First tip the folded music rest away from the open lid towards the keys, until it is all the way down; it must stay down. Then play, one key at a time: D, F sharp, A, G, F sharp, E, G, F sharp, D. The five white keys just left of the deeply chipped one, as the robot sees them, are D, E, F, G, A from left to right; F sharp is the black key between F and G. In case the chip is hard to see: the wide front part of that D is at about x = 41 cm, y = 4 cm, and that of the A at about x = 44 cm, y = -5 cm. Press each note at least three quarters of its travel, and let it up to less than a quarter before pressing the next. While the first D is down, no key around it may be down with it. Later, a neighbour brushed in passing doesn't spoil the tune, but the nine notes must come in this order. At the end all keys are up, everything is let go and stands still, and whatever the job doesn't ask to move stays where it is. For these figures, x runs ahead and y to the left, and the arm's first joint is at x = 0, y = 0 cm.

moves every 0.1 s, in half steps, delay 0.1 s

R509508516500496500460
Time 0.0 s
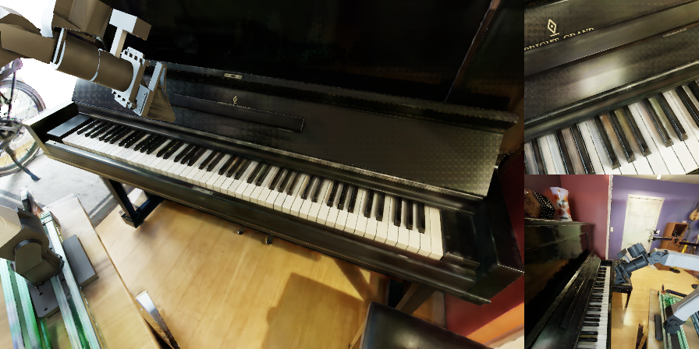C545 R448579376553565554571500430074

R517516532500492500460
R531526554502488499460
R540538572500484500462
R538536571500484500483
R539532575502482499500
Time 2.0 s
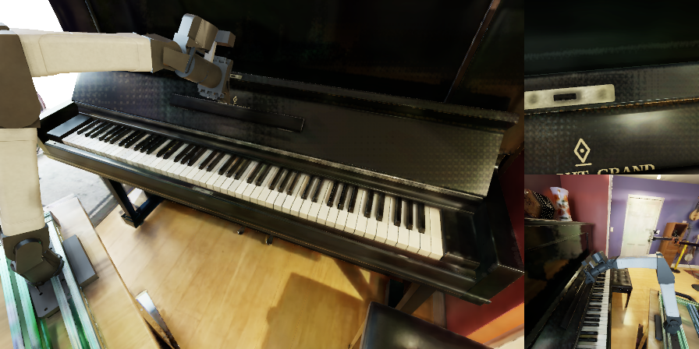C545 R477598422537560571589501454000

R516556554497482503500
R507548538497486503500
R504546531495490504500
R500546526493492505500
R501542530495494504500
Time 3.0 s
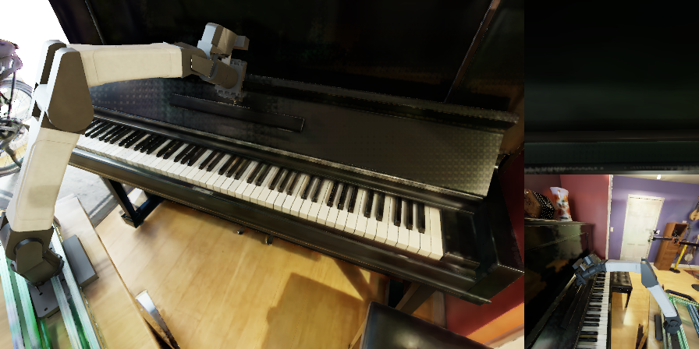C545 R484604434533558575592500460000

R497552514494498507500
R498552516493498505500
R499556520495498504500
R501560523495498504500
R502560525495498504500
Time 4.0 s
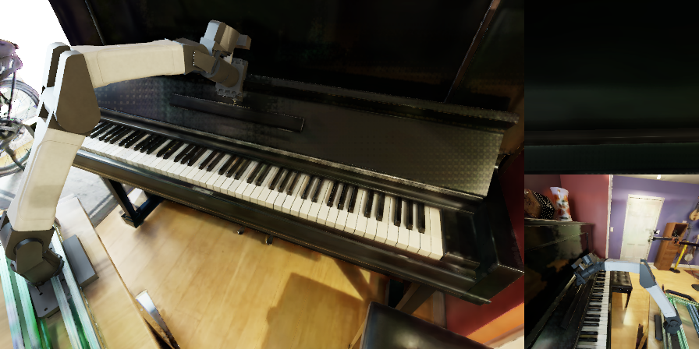C545 R484604434531561573592501460000

R502560525
R502560525
R502560525
R498550516
R494542507
R491542499
R488542492
R487550488
R484556483495498504500
R483560479494498507500
R480566473490498508500
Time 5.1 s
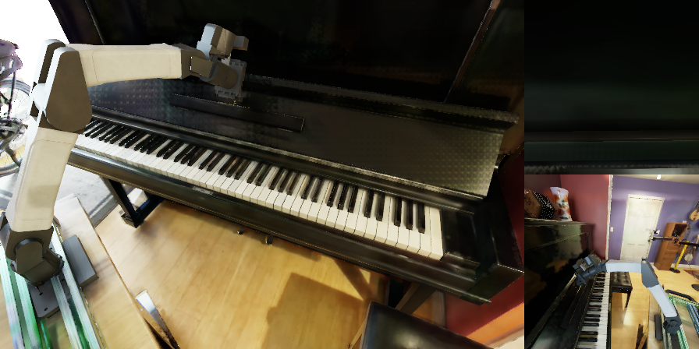C545 R484604434533556575592499460000

R478562472487496512500
R476560473486496512500
R473552470486496514500
R471548466486498514500
R471542460486498512500
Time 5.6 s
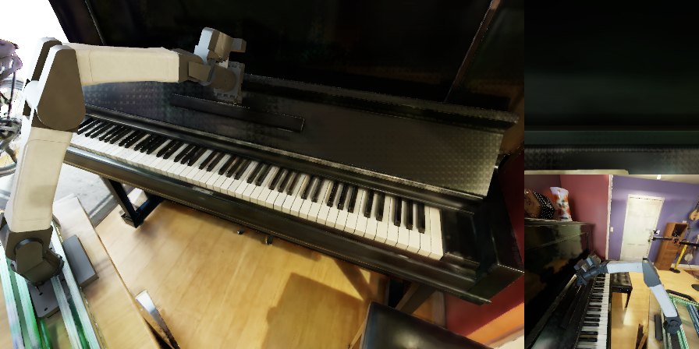C545 R483605434533555576592498461000

R472532458487498512500
R471524451489498511500
R469526446489498511500
R461532432489498511500
R457538421489498511500
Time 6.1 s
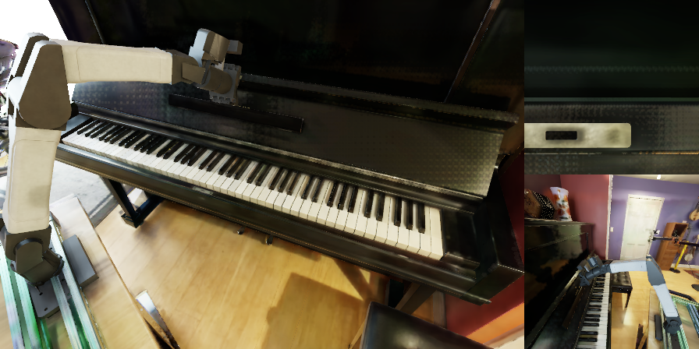C545 R480605428533556576592499461000

R448544409486498512500
R443546409484496513500
R454532430486496508500
R453526433486496508500
R450526432483496507500
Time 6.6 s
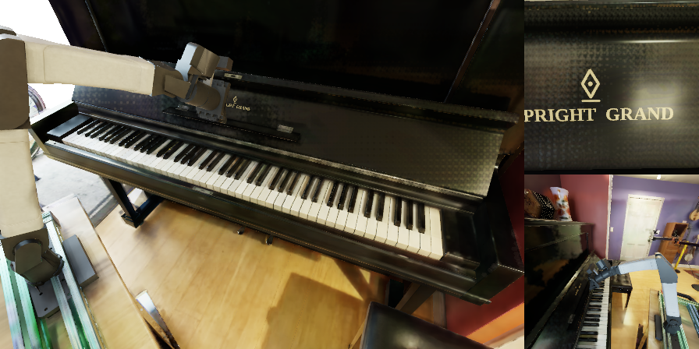C545 R472610414530563572592501461000

R451532434484498509500
R448544431480498510500
R444554428479498511500
R449552434479500511500
R449558432479500511500
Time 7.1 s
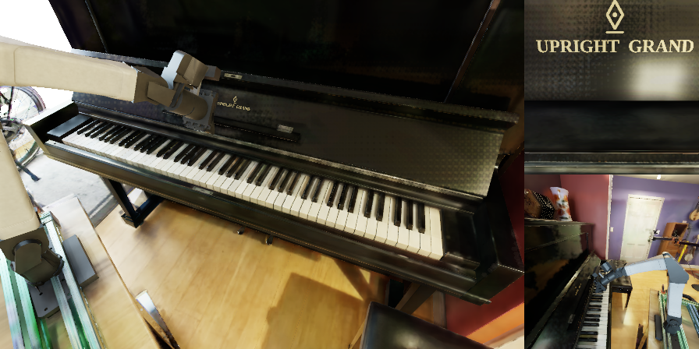C545 R464614404527569568593501462000

R450562436478502509500
R452558442479502507500
R455566449477500507500
R457572457477500507500
R460566465481500506500
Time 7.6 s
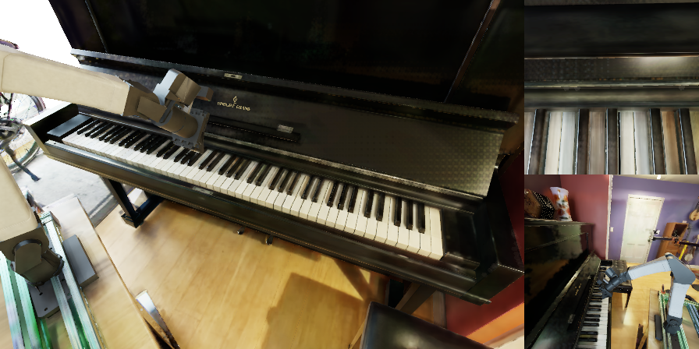C545 R456623395523577560592502461000

R462572477481500506500
R471574486483500505500
R484582493488500503500
R488592492488502503500
R490584487489502505500
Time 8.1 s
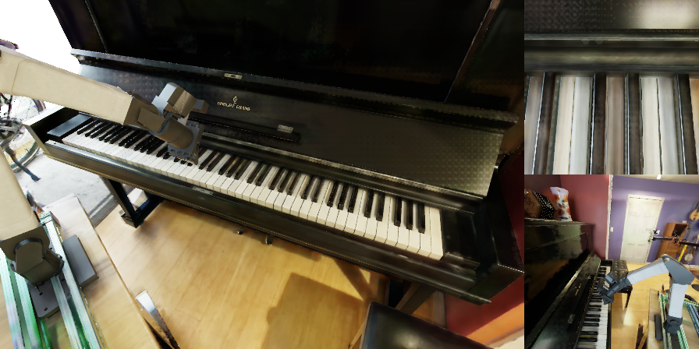C545 R451632393521581555593501463000

R493568488493502503500
R494554492
R493544492
R491548489494502502500
R488548487493502505500
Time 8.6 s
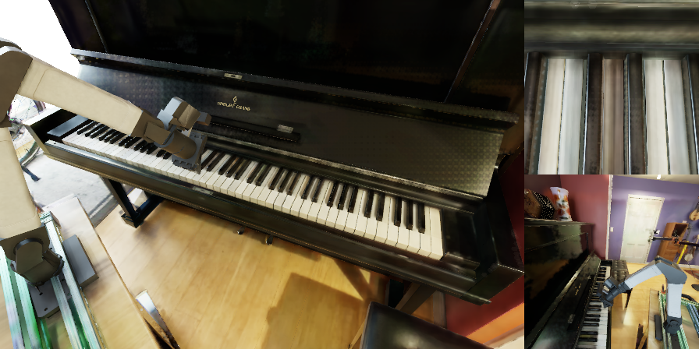C545 R452640393522581554593500462000

R487550484492502506500
R485552485492502506500
R484552483492502506500
R483554481492502506500
R482550483492502506500
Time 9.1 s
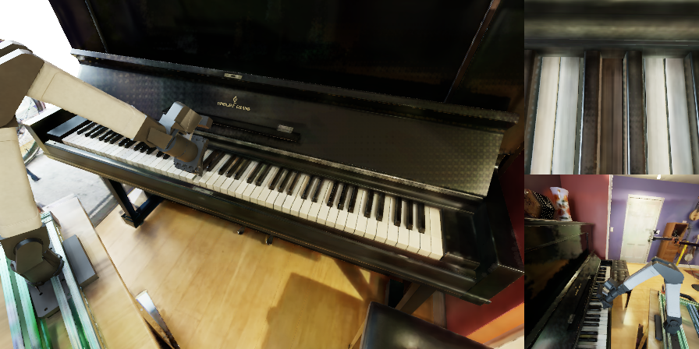C545 R452643394522581555593500462000

R482548483492502506500
R482548482492502506500
R482548482492502506500
R482548483492502506500
R482548482492502506500
R482548483492502506500
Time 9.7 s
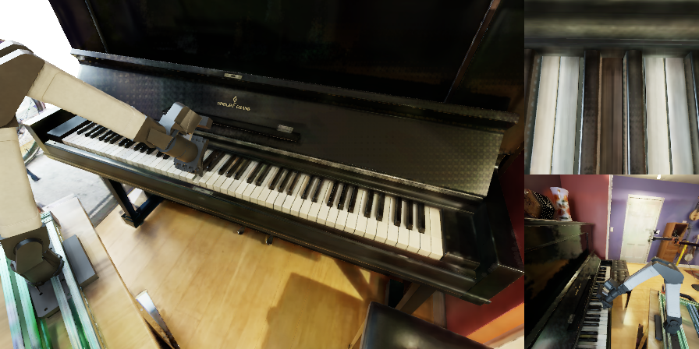C545 R452643394522581555593500462000

R482548482490502506500
R482548483490502506500
R483510481490502506500
R482472483490502506500
R504458488490502506500
R527446493492502506500
R556466499495500504500
R568494496492500506500
R551526488489500511500
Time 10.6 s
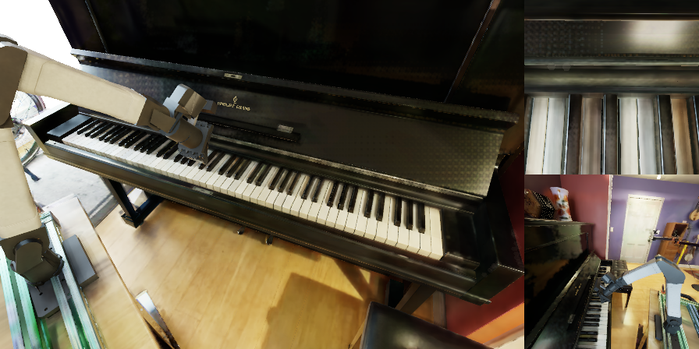C545 R460632397525579556592498461000

R528564484486496514500
R510582483487494516500
R500580485488494513500
R497568488491496510500
R494552492496498506500
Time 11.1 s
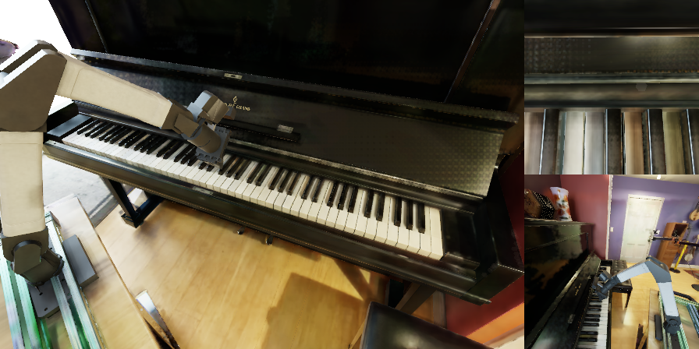C545 R468639396523582552592500461000

R496546495
R495550493
R489558489496498506500
R487520484494498507500
R485484480493498509500
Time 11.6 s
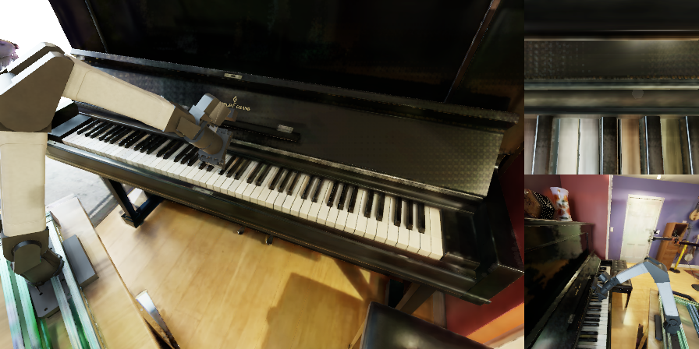C545 R469640398524581554592499461000

R493488455493498509500
R502492430493498509500
R507520411492500507500
R504550403492498507500
R488554429492496507500
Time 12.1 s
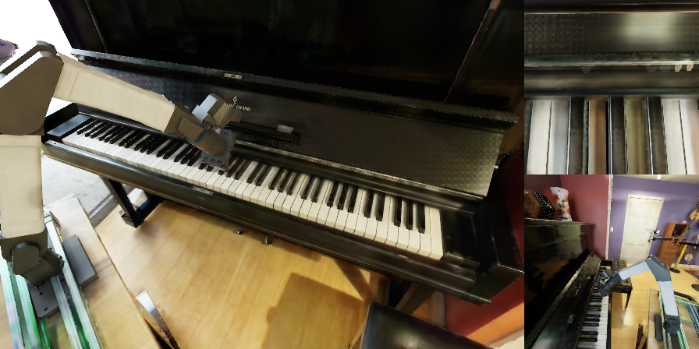C545 R473638390524581553591499459000

R484550461496492506500
R491544482499492503500
R490544491499494503500
R484552492498496505500
R482558488497496508500
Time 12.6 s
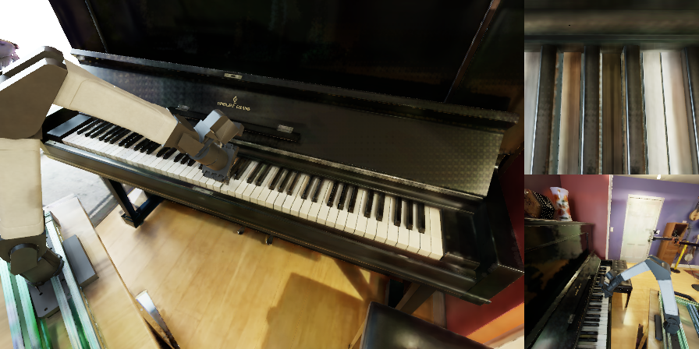C545 R474642384524582552592499460000

R479560487497496508500
R479520487495496509500
R478484488495498509500
R468480491492498507500
R458476498492498507500
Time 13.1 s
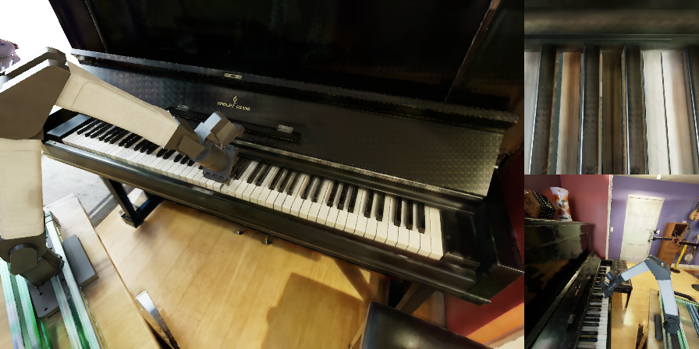C545 R473643383523581553592500461000

R454496504494498507500
R449524508494500507500
R454546499494502507500
R466554490494504507500
R480546489495506504500
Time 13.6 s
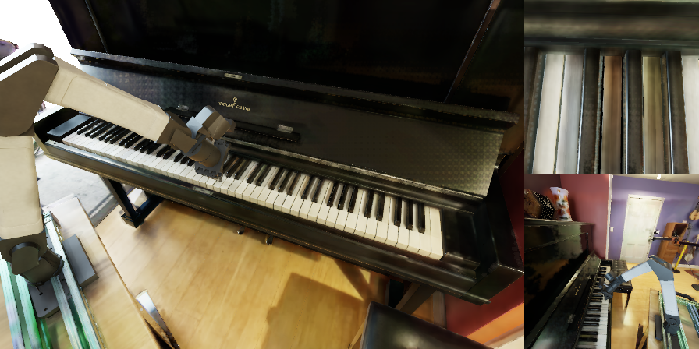C545 R468641386521582554593500464000

R487544490495504504500
R487550490494504507500
R485554489494504507500
R481514486492504507500
R481478486492502507500
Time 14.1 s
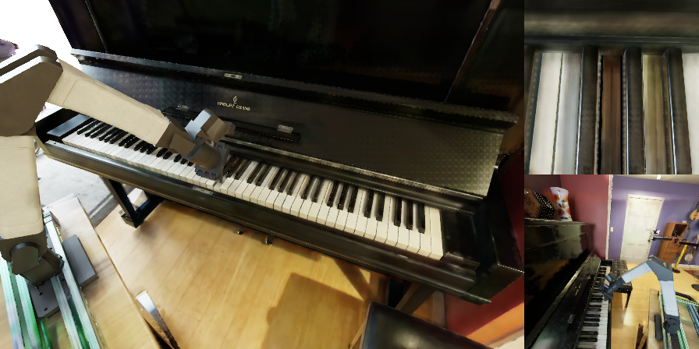C545 R468643386523581554593499462000

R483464501492502507500
R485450515492502507500
R490462539493502505500
R486484551494502507500
R484524539493504509500
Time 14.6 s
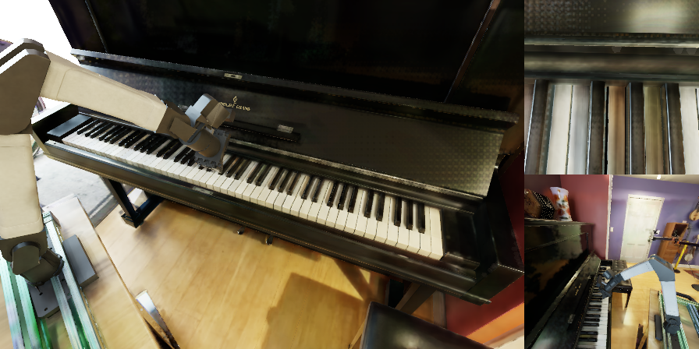C545 R469635392523581555593499463000

R482558520491506510500
R482574499488506513500
R485570489489506511500
R489560489492506507500
R490548491493504505500
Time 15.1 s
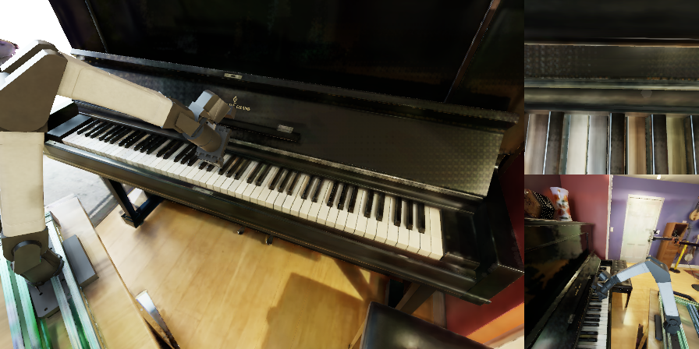C545 R468638397521581554593500463000

R487552490494504507500
R484556487492504507500
R481562484490504508500
R480566482490502508500
R480566482491502510500
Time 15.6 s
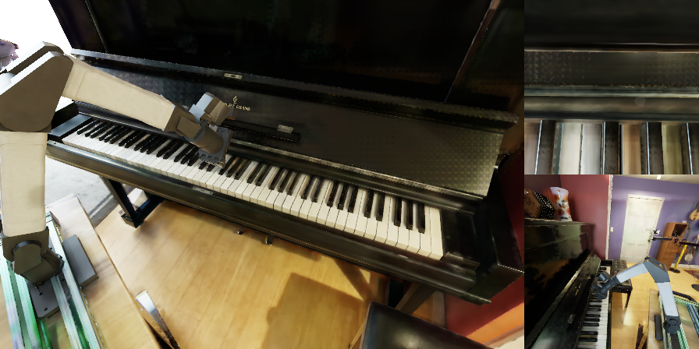C545 R469640398523580555593499462000

R481566484491502510500
R481566484490502508500
R480566482490502508500
R480566482490502508500
R478566483491502510500
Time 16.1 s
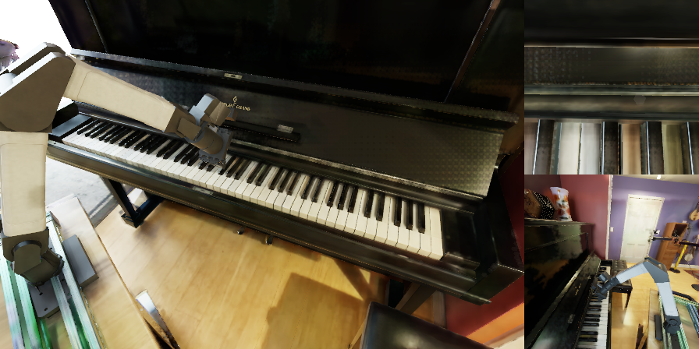C545 R470640398524580555593499462000

R478566483489502511500
R478566483489502509500
R478566483489502509500
R478566483489502511500
R477566481489502511500
R475528482489500511500
R475490480489502511500
R452492468489502509500
R430494455489502509500
R414518449490502508500
R411548446491502510500
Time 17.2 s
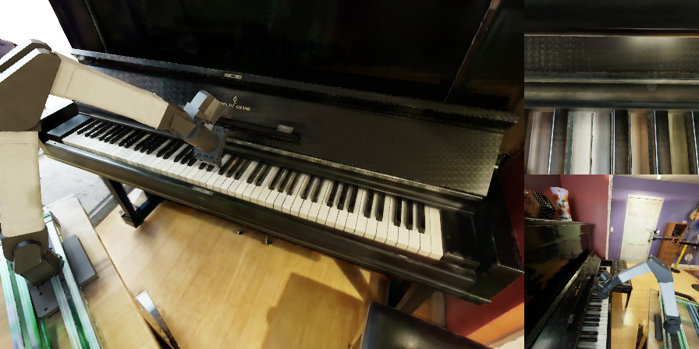C545 R465637396523581554593499462000

R438560459492502507500
R463554474495504504500
R485538489
R491538493
R489546494
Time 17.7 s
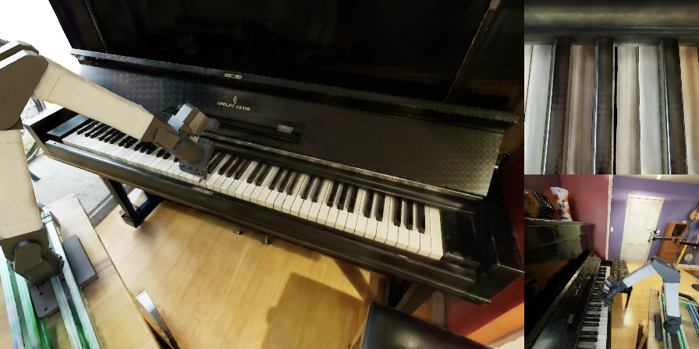C545 R456643390520583553593501463000

R489552494
R487518490
R489484489
R510482477495500504500
R531482466495500504500
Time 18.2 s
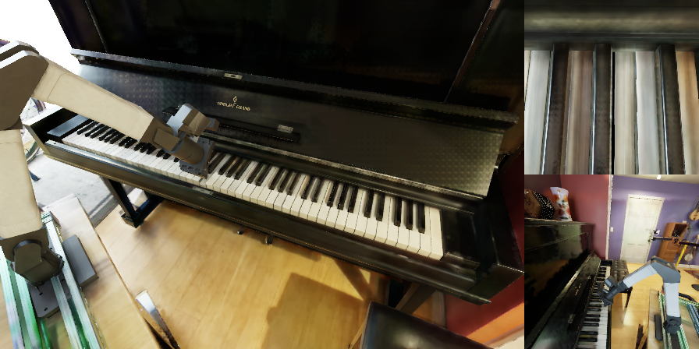C545 R456642391521582553593501462000

R548506459
R556532451494500502500
R532554461492498506500
R505568476493494509500
R491560489495494509500
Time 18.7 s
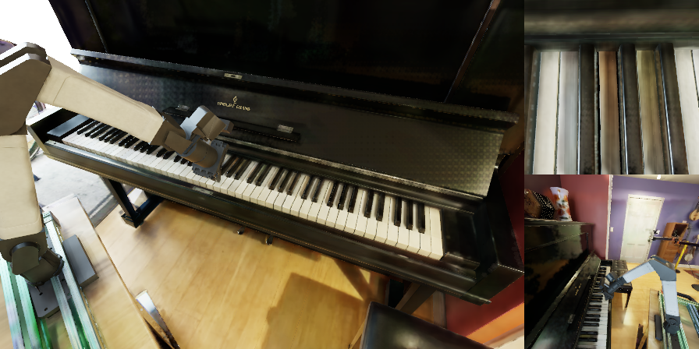C545 R467642385524582552591499459000

R489550494496494506500
R489556494496494506500
R489562494496496506500
R489522494496496506500
R491484493493496505500
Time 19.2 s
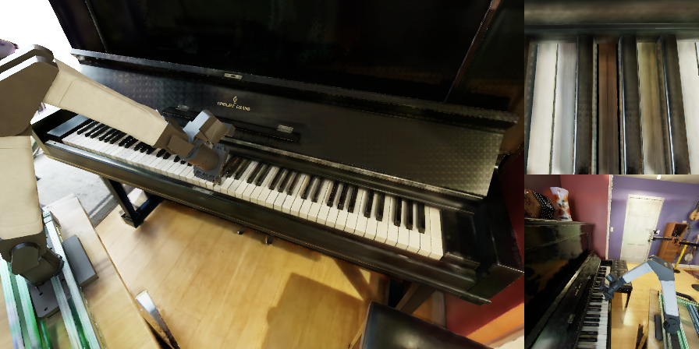C545 R467643384523582553592500460000

R490470508493496505500
R489456522493498505500
R486470545495498504500
R482488557495500504500
R482504535494502507500
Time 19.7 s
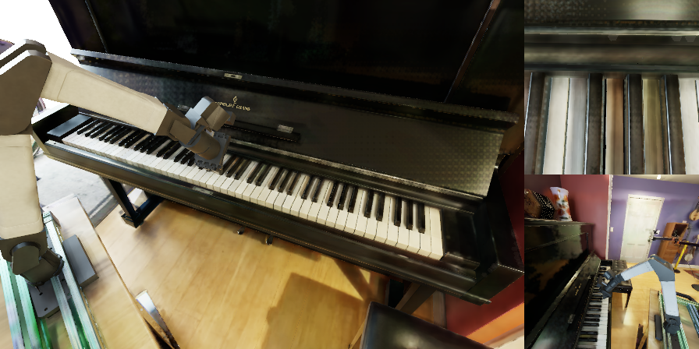C545 R468636391523581554593499463000

R484538519491504510500
R484566502488506513500
R483572496488506513500
R489564494490506508500
R492550497495504504500
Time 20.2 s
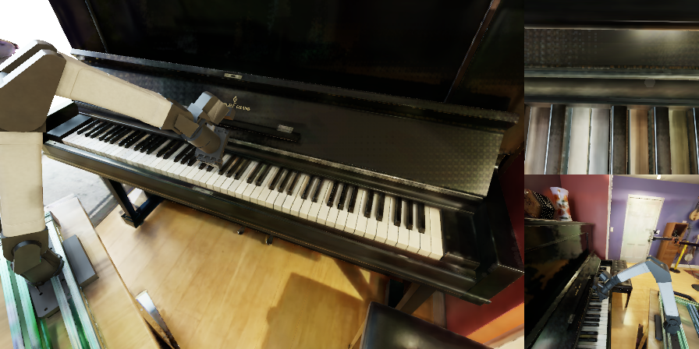C545 R467639396521582553593500463000

R493544499497504503500
R489552494493502505500
R485560489492502507500
R481562486490502508500
R479564485490502508500
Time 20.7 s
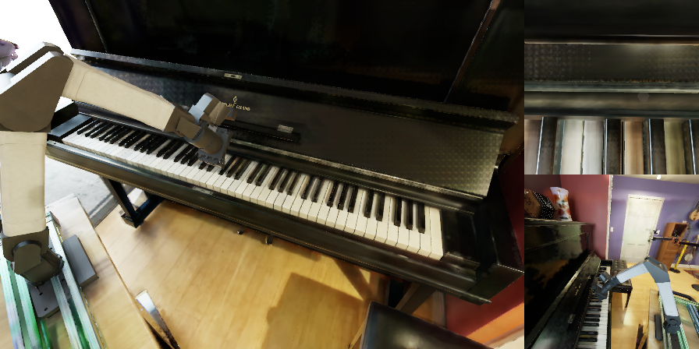C545 R469640398523580555593499462000

R479568485490502508500
R479572485490502508500
R478574483491502510500
R478572483491502510500
R475572482489502511500
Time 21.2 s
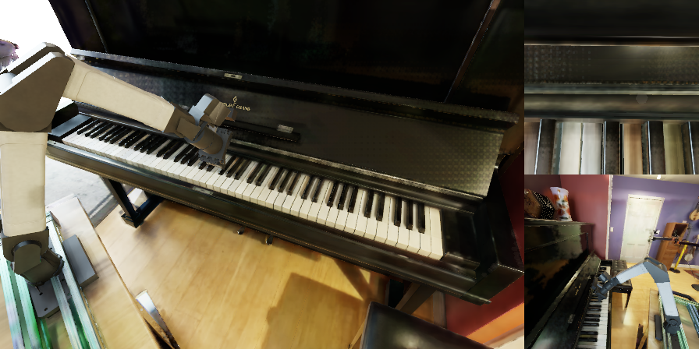C545 R469640398524580555593499462000

R475572482489502509500
R475572482489502509500
R475572482489502511500
R475572482489500511500
R475572482489500511500
R475572482489500511500
R473532481489500509500
R470490480489500509500
R441492472489500509500
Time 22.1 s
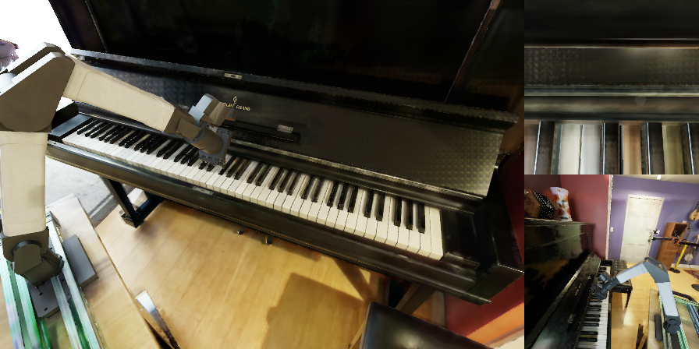C545 R469640398524580555592499462000

R412492465489500511500
R415500468490502508500
R416526465489502511500
R431542468490504508500
R437546468492506506500
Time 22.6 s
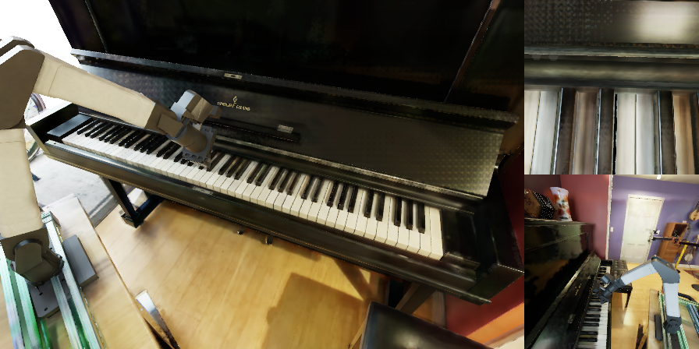C545 R457638396520582554593500464000

R452532477495506504500
R469524487
R478526489
R480530489
R481532491
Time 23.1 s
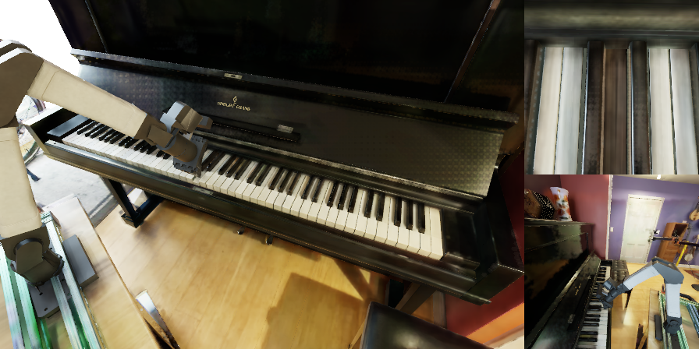C545 R451643393521583552593500463000

R483536490
R483540490
R481546491
R481552491
R481556491495500504500
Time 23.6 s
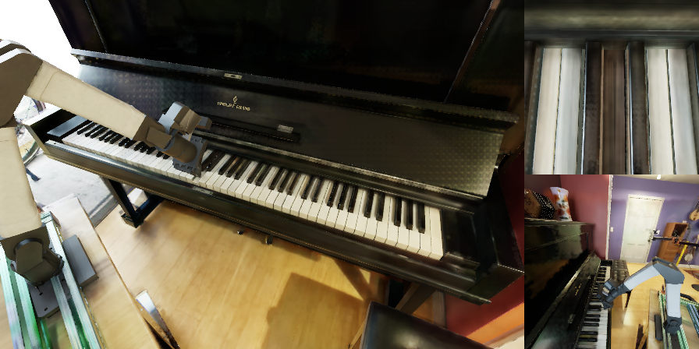C545 R451643393522582553592500462000

R481556491495500504500
R481556491493500505500
R481556491493500505500
R483556490493500505500
R480556489493500505500
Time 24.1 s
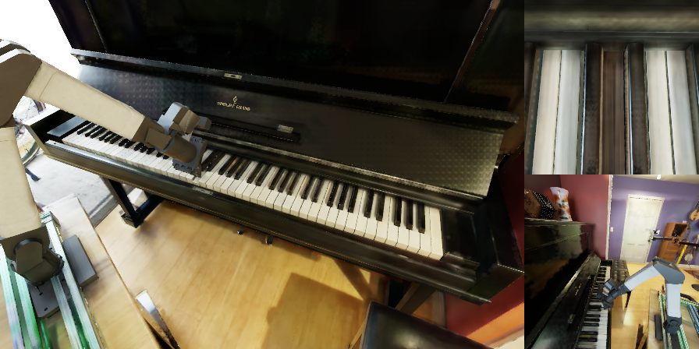C545 R451643393523581554592500462000

R480556489493500505500
R480556489493500505500
R480556489492500506500
R480556489492500506500
R480526489492500506500
R480496489492500507500
R478458483492500507500
R476422478492500507500
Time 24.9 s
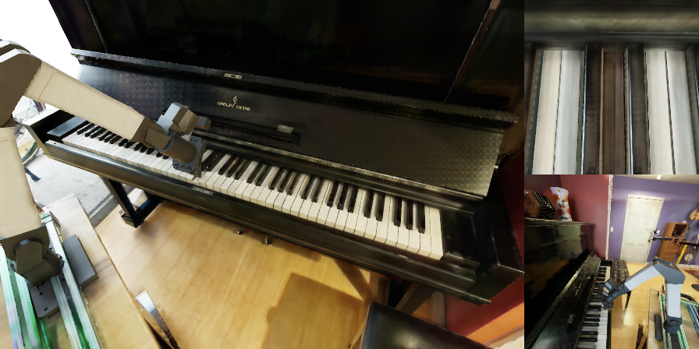C545 R451643393523581553592500462000

R472394464493500505540
R469386450495500504540
R462408433492500507540
R455434421489500511540
R459462426486500512528
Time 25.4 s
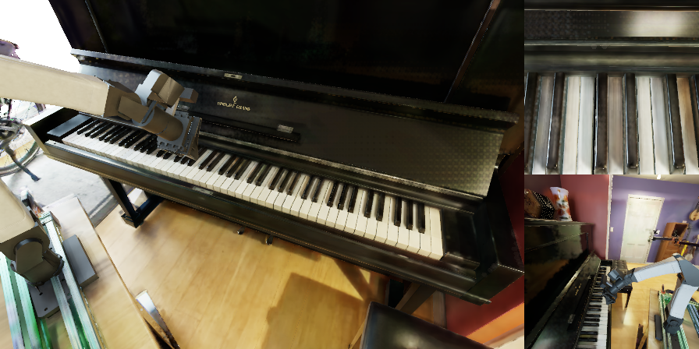C545 R449620389525579556592498461052

R462476438487498512517
R467490455489496511500
R474496468491496510500
R482500477493496509500
R487502484494498507500
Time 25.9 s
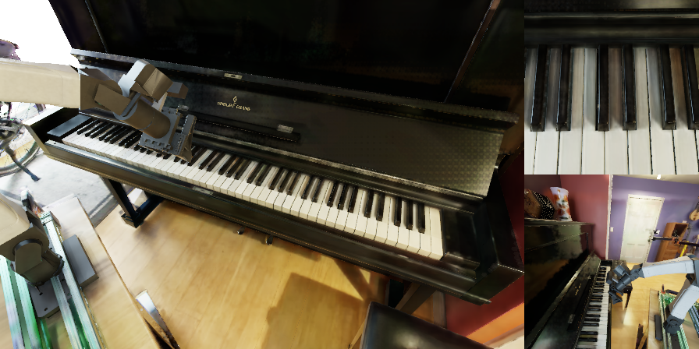C545 R445614381523582553592499461074

R490500487498498505500
R492502490
R492500490
R492502490
R493502492
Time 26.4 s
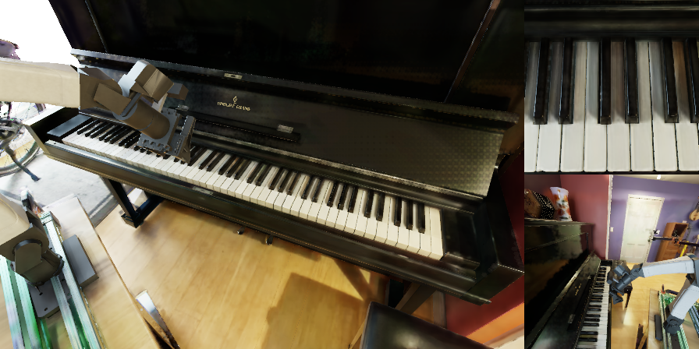C545 R444614380522583552592500461074

R493502494
R495502498
R497502499
hold
hold
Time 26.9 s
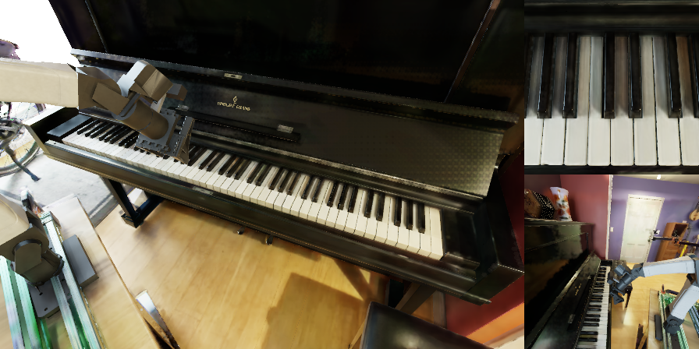C545 R443614379520583552592501462074

hold
hold
hold
hold
hold
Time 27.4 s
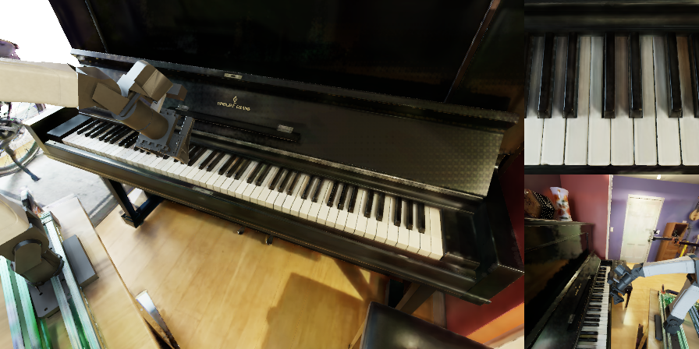C545 R443614379520583552592501462074

hold
hold
hold
hold
hold
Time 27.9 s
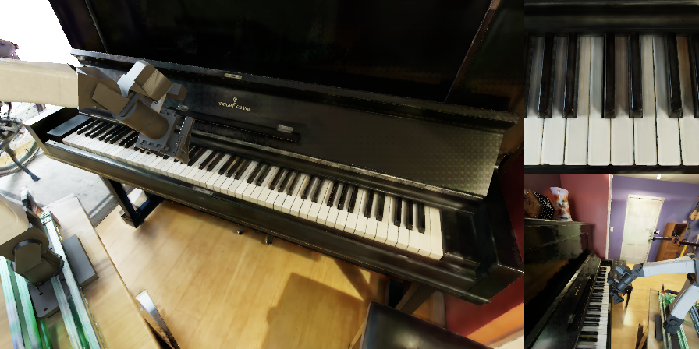C545 R443614379520583552592501462074

done
